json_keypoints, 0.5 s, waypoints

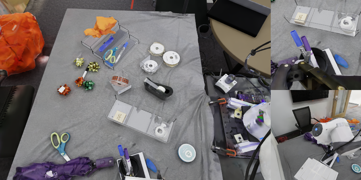R 526 238 214, 7 -65 -75, -99 6 -14, 87. Camera 555 261 852, 3 -45 -89, -100 -6 0
{"arm": {"points": [517.4, 316.3, 305.0, 579.0, 235.1, 221.9, 472.8, 241.0, 206.9]}}

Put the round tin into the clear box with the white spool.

{"arm": {"points": [405.8, 212.4, 265.3, 446.1, 150.3, 156.6, 357.3, 210.0, 143.0]}}
